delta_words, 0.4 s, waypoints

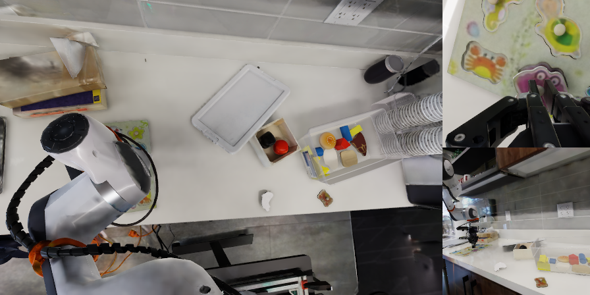R -154 658 25, 7 99 -15, -50 16 85, 12. Camera 700, 16 97 17, 99 -17 0

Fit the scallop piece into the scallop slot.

R down 14 tipaway 0 close 11
